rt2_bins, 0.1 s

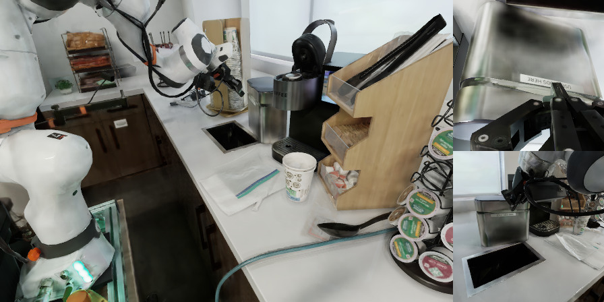R 643 298 201, 63 5 -77, -7 100 0, 0. Camera 201 -553 482, 33 80 -49, 90 -43 -8

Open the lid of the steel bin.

0 128 128 128 128 128 129 254
